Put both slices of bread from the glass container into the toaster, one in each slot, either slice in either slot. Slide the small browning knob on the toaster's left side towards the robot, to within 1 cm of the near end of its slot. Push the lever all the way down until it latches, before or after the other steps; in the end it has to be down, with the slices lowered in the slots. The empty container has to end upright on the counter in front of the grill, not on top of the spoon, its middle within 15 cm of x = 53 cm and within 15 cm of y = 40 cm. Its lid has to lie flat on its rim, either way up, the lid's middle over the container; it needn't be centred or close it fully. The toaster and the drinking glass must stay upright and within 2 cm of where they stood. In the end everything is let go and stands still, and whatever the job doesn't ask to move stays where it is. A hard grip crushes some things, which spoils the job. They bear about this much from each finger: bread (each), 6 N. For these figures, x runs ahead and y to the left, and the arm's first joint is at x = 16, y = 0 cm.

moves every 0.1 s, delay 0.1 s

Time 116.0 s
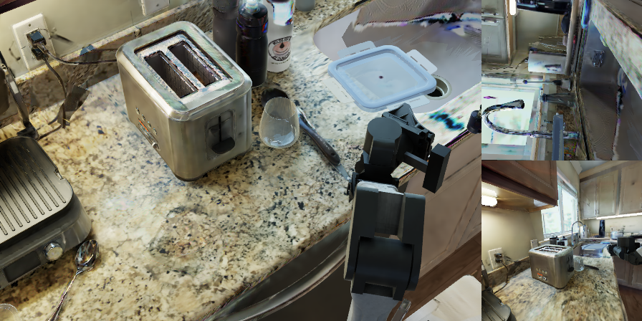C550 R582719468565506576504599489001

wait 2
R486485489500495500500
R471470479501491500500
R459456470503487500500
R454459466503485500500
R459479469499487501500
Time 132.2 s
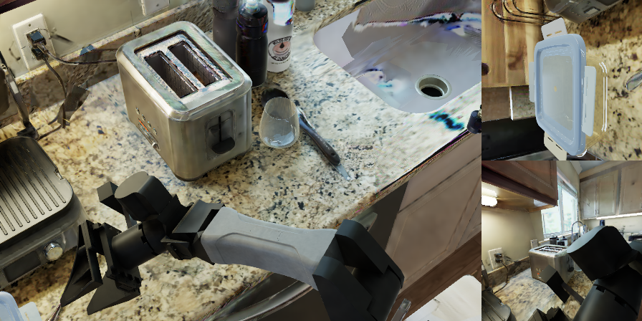C550 R437720360415546476541588524061

done
